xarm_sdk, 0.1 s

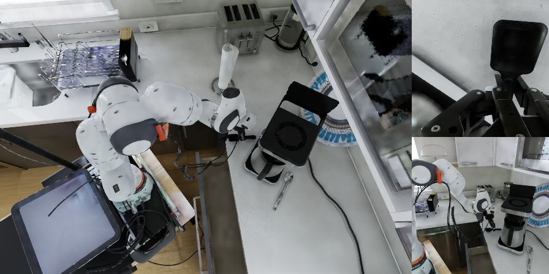R 559 -152 41, 14 -28 -95, 52 84 -17, 19. Camera 149 -369 1008, 24 32 -92, 79 -61 0
arm.set_servo_cartesian([558.6, -152.5, 41.0, -169.8, 15.1, 151.0])
arm.set_gripper_position(185)

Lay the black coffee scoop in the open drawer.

arm.set_servo_cartesian([542.3, -146.1, 80.4, -168.9, 14.9, 154.0])
arm.set_gripper_position(0)
